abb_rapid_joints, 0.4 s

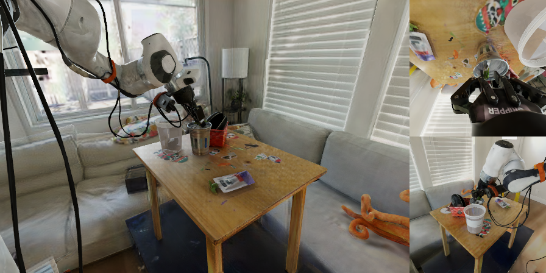R joints 10 2 4 -115 -22 140 45, 651 128 134, 45 -13 -88, 27 96 0, 36. Camera 133 -437 385, 64 67 -38, 72 -70 -3
MoveAbsJ [10.4,2.2,4.1,-115.2,-22.2,139.9,45.4], vmax, fine, tool0;
g_MoveTo 35.9;

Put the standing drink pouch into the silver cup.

MoveAbsJ [9.9,1.4,4.8,-115.9,-22.4,139.9,45.6], vmax, fine, tool0;
g_MoveTo 35.7;
